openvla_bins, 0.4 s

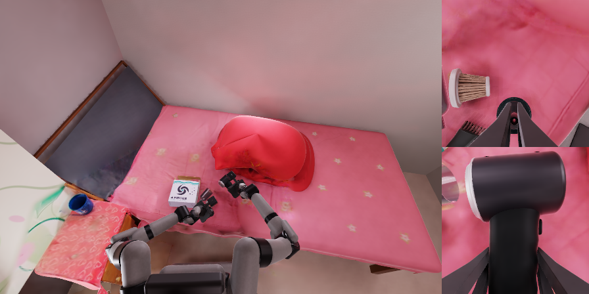R 66 254 1244, -42 18 89, 75 -49 45, 41. L -57 364 1165, 52 21 82, 51 70 -50, 6. Camera 1214, 2 -62 -79

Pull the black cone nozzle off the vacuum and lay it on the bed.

130 144 154 131 131 124 0 127 139 143 128 129 128 2
